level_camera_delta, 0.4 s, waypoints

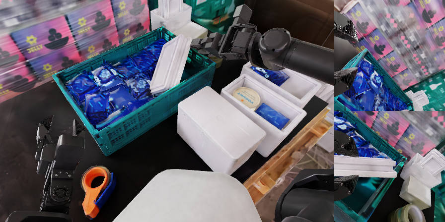R 115 527 717, -44 59 68, 81 59 2, 36. L -291 490 343, -27 16 95, 83 54 14, 53. Camera 804, 0 79 61, 100 0 0

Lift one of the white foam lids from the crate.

R452541520499503505495 L541466521499509512491
